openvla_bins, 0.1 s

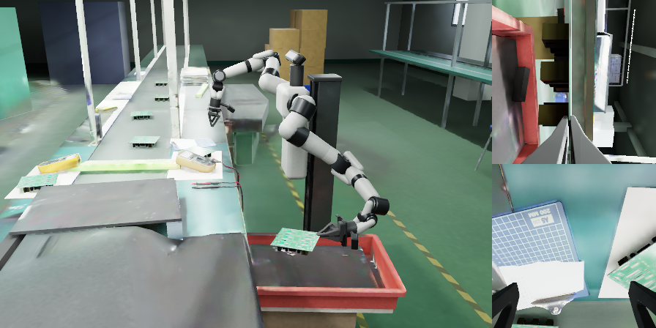R -182 -222 2317, -18 93 32, 11 34 -93, 89. L 264 253 1547, -96 14 -22, -7 -94 -33, 2. Camera 725, 0 -94 -34

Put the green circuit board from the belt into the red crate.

128 128 128 128 128 128 253 129 140 141 124 132 119 0
